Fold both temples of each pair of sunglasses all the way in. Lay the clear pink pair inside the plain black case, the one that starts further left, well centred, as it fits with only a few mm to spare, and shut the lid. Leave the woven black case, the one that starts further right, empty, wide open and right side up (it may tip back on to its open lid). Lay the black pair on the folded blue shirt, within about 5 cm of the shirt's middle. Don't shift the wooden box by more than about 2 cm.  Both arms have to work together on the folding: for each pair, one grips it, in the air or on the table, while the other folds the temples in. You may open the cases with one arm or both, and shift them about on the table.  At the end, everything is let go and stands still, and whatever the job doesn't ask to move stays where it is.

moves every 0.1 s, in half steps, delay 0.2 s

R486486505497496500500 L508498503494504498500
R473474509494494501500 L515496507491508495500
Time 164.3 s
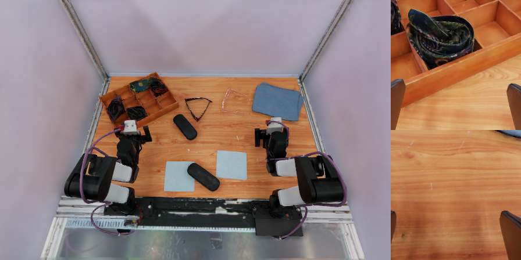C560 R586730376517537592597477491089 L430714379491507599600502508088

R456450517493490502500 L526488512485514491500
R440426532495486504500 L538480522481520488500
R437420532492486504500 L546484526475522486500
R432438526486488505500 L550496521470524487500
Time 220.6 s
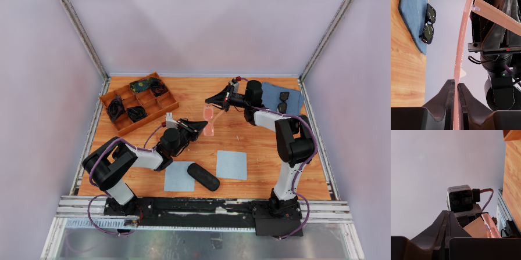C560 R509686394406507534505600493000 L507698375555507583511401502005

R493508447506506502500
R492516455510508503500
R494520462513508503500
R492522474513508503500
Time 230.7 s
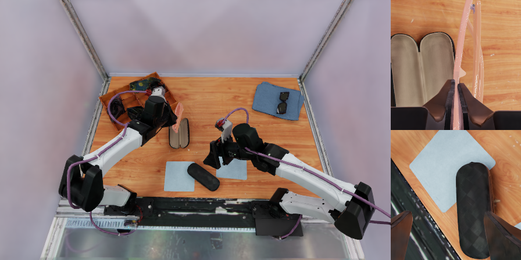C560 R509697331424556534560539570063 L474702384528557577593463494005

R499506502529508469508 L470520477483498525496
R496508505525510471507 L477516477484498518496
R493504499522506474506 L480514480485496513496
R490500497520504480500 L485512481484496511496
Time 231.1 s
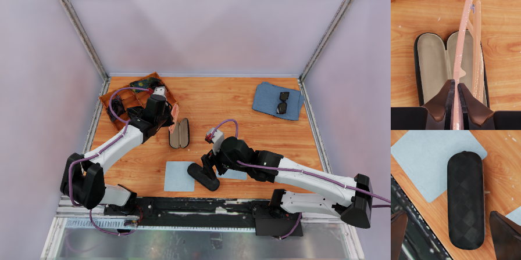C560 R508699326432562540562518576074 L470703384521561576597475494005

R493498502518506484500 L486510479485496509496
R494496508514508488500 L486510479487496507496
R491496505514506488500 L486514479487498507496
R489496501514504488500 L489518479488498506496
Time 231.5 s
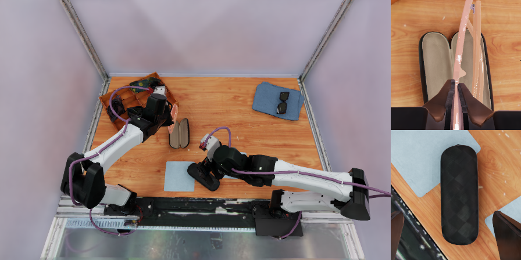C560 R507700323438564544562506578077 L469703385519562576597477494005

R487496497514502485500 L492514484490498503496
R488496499511504489500 L496508489494498501496
R492494507509506492500 L496504495
R497494510506506495500
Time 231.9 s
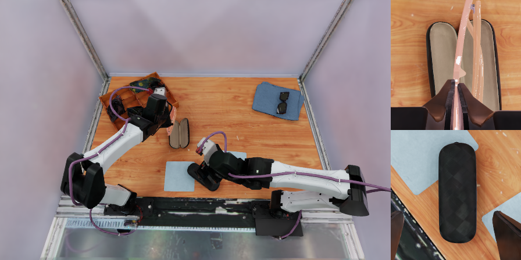C560 R506700322440565547561499579077 L468705382516567573598480496005

R494494511505506496500
R493492509504506498500 L502496501
R493492509506506499500
R492494507
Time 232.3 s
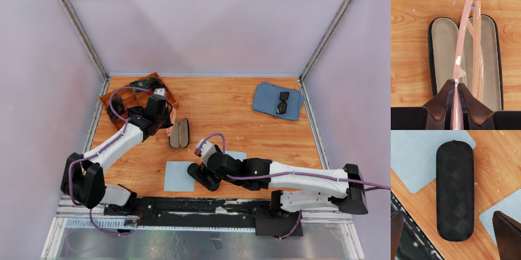C560 R507700322442566548562497579077 L467705382516568572598480497005

R495498504
R496498502
R496498502
hold
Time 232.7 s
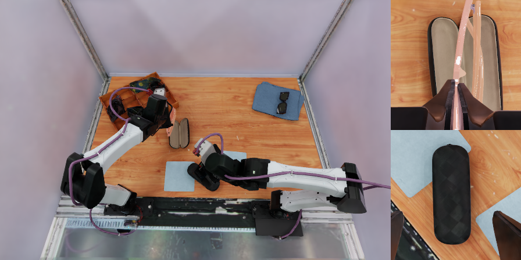C560 R506700323444565551563494578077 L467705382516568572598480497005

hold
hold
hold
hold
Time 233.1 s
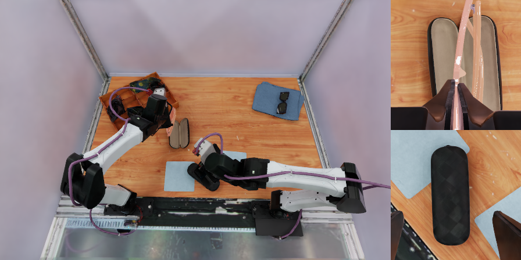C560 R506700323444565551563494577077 L467705382516567572598480497005

hold
R496516502497498500500 L501510498502498497496
R496534505496498499500 L500520497505494491496
R494564511491496498500 L499536494509488485496
R494594511488496493500 L496550492512484479496
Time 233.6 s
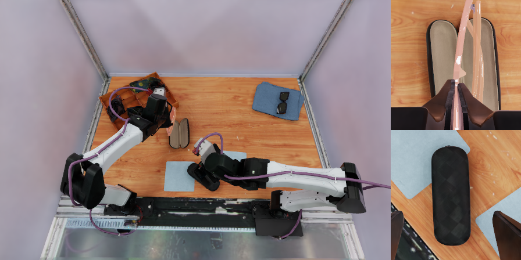C560 R505700323444565551564494577077 L468705382516566573598479497005

R499608514486496492500 L498550493513482477496
R496608512486494492500 L500544500517480472496
R493602512488492496500 L504538505522480469496
R491588511490492497500 L505532506522480472496
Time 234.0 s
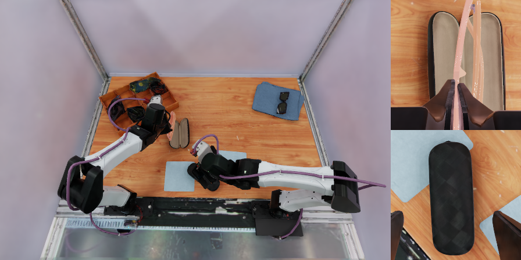C560 R505711325446569549564496577077 L467713380517562576596471503005

R495584506491492498500 L508536506520484475496
R498576503494492501500 L511532509517486478496
R500564500496492502500 L514534508514490483496
R503554500497494500500 L512542504509494489496
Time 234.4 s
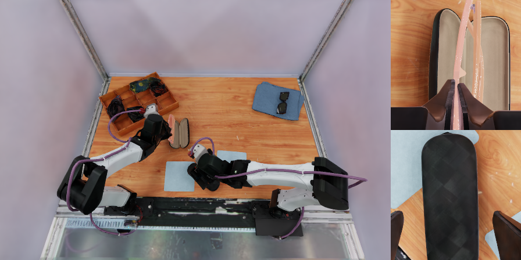C560 R503723326448573545564498577077 L466719379516554583591459509005

R503540502499494502500 L512538501505496494496
R506534502 L512534501
R510532500 L510532500
R514532498 L508534496
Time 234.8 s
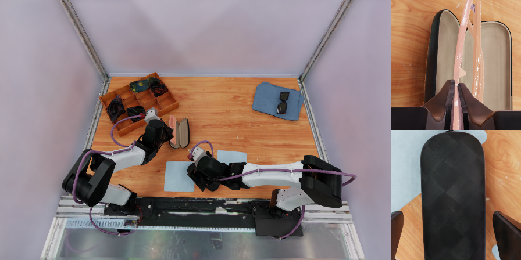C560 R502729327446572544563499578077 L467723381516549586588454510005

R514530498497496498500 L503532492
R515528497495496496500 L503534490
R517528498496496495500 L503536490
R518528496496496495500 L504540488
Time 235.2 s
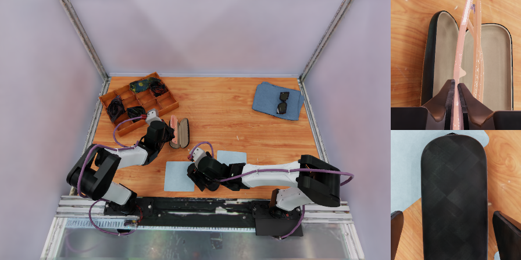C560 R502730327445571544562500578077 L468725382516547587587452510005

R518526496496496495500 L503538487495502504496
R520526498496496495500 L503530487
R520526498496496495500 L501524488
R521526496496496495500 L501524488
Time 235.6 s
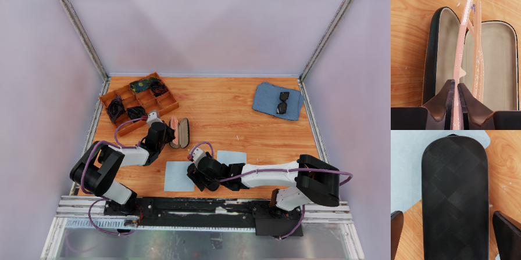C560 R501731327445571544562500578077 L468728382516547587587452509005

R518522496496498495500 L500526487495502504496
R508512496 L499528484494502505496
L498524486494502505496
L499514492
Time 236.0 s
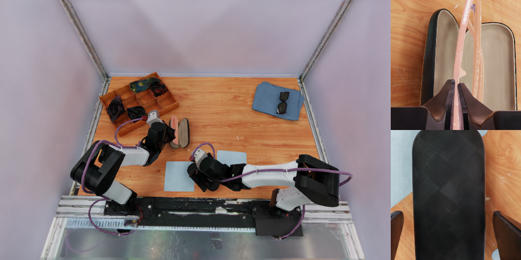C560 R504734327446573543562500579077 L469728382517547587587452509005

L500506497
L498504499
hold
hold
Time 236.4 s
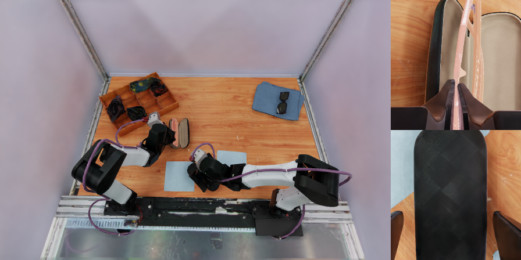C560 R504734327446573542561500579077 L469730380517548586588453509005

hold
R502502501501500498491 L498502499500500500514
R502502501501500498491 L498502499500500500508
R502502501500500500478 L498502499500500500507
R502502501500500500484
R500500500500500500489
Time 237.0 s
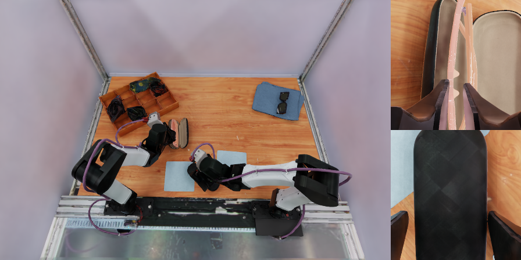C560 R504734326446573542561500579066 L469730380517548586588453509014

R500500500500500500493
R500500500500500500493
R500500500500500500493
R502496501491500505490 L497496500
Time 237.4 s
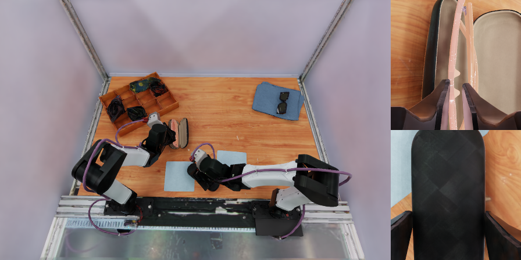C560 R504734327446573542561500579060 L469730380517548586588453509013

R502490501483500512490 L496490499
R503484502471500521490 L490480500
R504480501465500529490 L484470498
R503476500460498532490 L478452498
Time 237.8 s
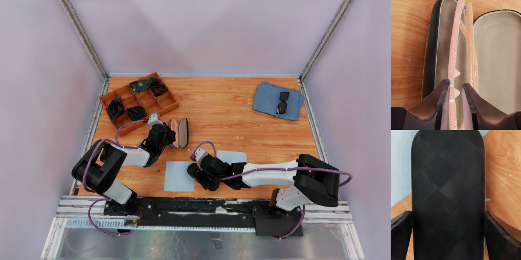C560 R504734327444573539561505579060 L469730380517548586588453510013

R498474493457498535490 L474444498
R493474489457496535490 L483440499492502507500
R493472487458494538490 L496440502486506515500
R493472487456494540490 L522444507476508524500
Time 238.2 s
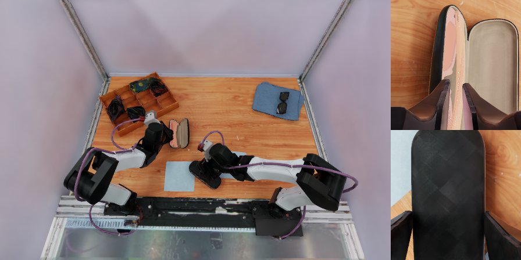C560 R506733330436572528562526574060 L466725379516547587587453510013

R493472487456494540490 L536452505470510532500
R491474488456492540490 L542468498461510541500
R488474486456490540490 L541484489456510547500
R488476486458490538490 L529492485453508550500
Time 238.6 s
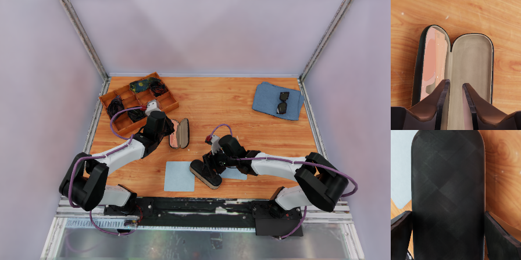C560 R508731332426565517558549566060 L470714383515553583591459510013

R487474485461490538490 L522490482455506551500
R486476482471490528490 L510490480463504545500
R486478479481490521490 L502490478468504538500
R487478477489490514490 L486498476478502528500
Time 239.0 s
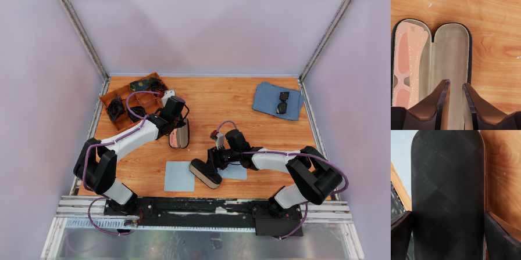C560 R508731333417556508550567555060 L480710385508569572597479510013

R489482479491490511490 L479498478484500521500
R490484480491492508529 L481496482492500514500
R491486483492492507529 L487490490495500509500
R494488485494494505524 L492486497498500506500
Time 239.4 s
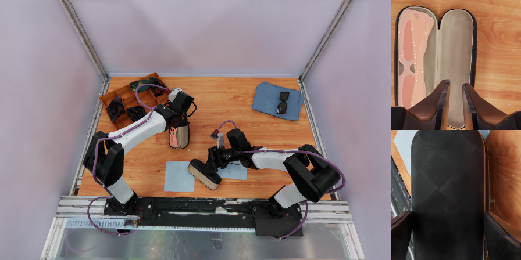C560 R507729332415552504546571553062 L480711383501577564599491510013

R496492492498496503500 L494484498
R497494498 L497486500
R498496499 L497490500
hold
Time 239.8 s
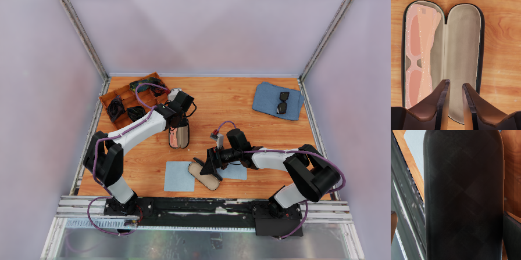C560 R507728331413550501543574551088 L479710382499578563599493510013

R504490508
R511482516
R521462532
R530442549
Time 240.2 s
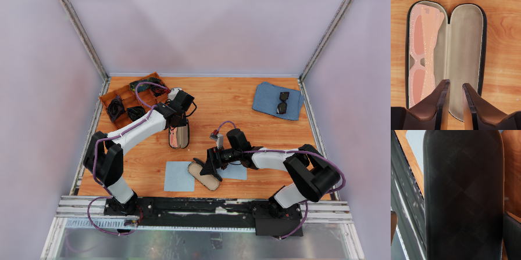C560 R507728330413550500543575551088 L479709382498578562599495510013

R536430551513504500500
R539430538519506495500
R542444508527512488500
R544452496535518481500
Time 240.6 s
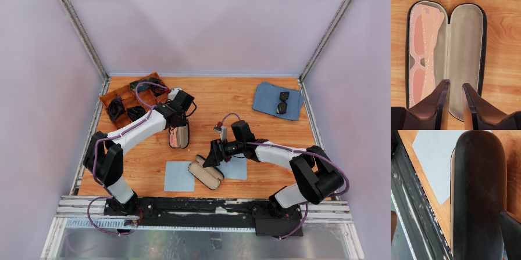C560 R510721337413549503543575551088 L479709382498578562599495510013

R544460499541526476500
R546478500538530474500
R541506499527528472500
R540520504519528472500
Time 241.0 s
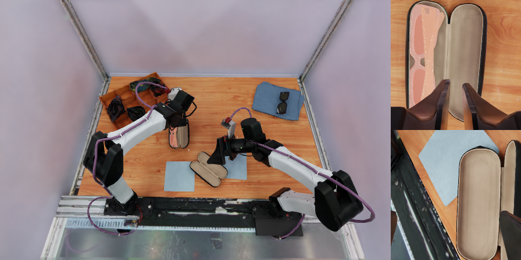C560 R515708337413547518547564561088 L479709382498578562599495510013

R539522508518528474500
R536518505517524475500
R535512507516522479500
R531512509515522481500
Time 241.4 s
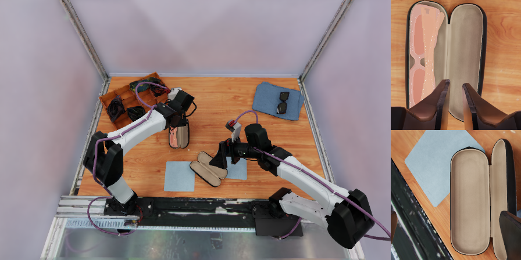C560 R518705335419549530556553564088 L479709382498578562599495510013

R530514511515520481500
R529514508515520481500
R528514509514520483500
R524516511509516485500
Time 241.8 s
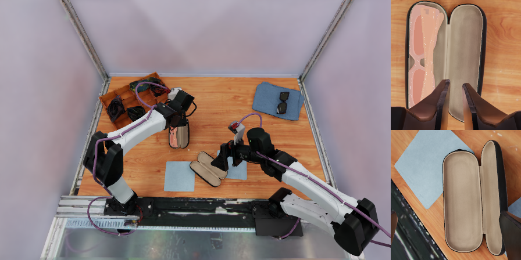C560 R520703335422550539561546564088 L479709382498578563599494510013

R523520513505514486500
R520524513503512487500
R519522512501510488500
R517520511501510488500
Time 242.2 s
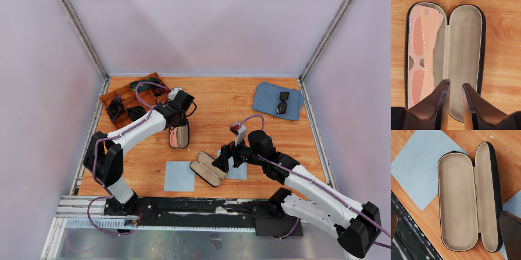C560 R521702335425549543564542564088 L479709382498578563599494510013

R515520509503510490500
R513518510502508491500
R509514507502504494500
R505504504
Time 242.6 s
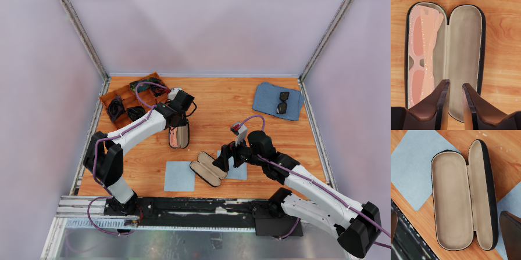C560 R522704335427551545567541562088 L479709382498578563599494510013

hold
hold
hold
hold
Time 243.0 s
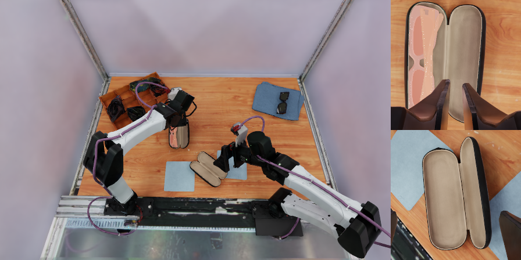C560 R523705336429553547569538562088 L479709382498578563599494510013

L524510506498502503500
L547518511494502505500
L572530515491504508493
L577544512486502512493
L553544503486500515500
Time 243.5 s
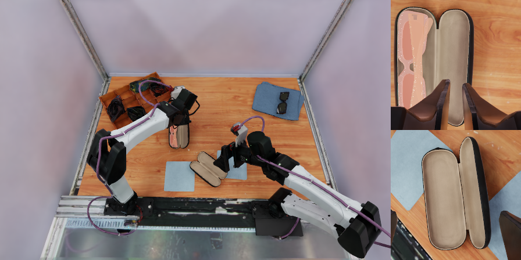C560 R523705336429553547569538562088 L484709385500578563599494508012

L536556500487496513496
L522568497490494513500
L511562496493494509500
L504576495494496508500
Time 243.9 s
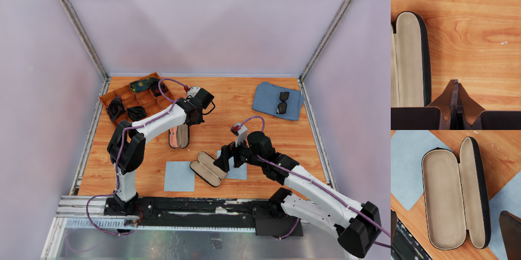C560 R523705336429553547569538562088 L496715387499580559600497505000

L497580498499496504500
L492574501
L466572494500494497500
L449560493499496492500
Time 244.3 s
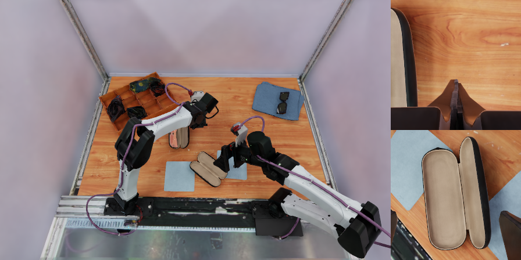C560 R523705336429553547569538562088 L499724387498582558600499505000

L437534494500496477500
L436500498503496464500
L450466509509498449500
L461458511510500445500
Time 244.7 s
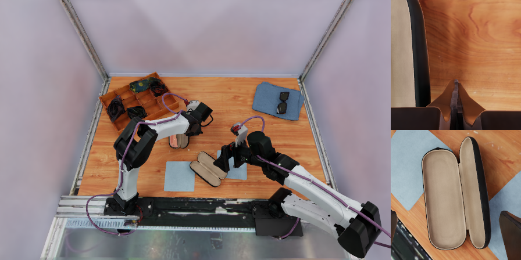C560 R523705336429553547569538562088 L492736384498583555600497507000

L465476503507504445500
L470486497505506445500
L459496491502506456500
L444502487499504466500
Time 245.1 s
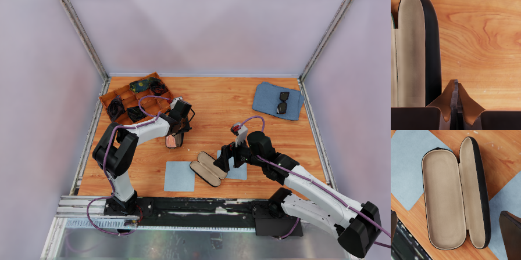C560 R523705336429553547569538562088 L486729386518578560595471509000

L430510486498504480500
L424516481495504491500
L436522478494504501500
L444526474493506502500
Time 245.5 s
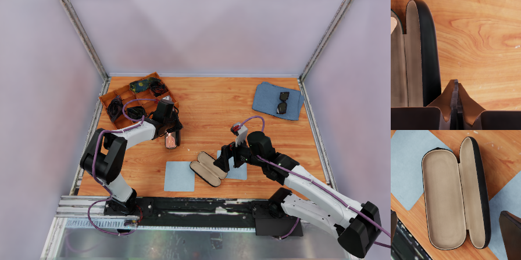C560 R523705336429553547569538562088 L479726387533571562588453508000

L455524473493508502500
L457520474496508499500
L457516477496506499500
L470516477497506500500
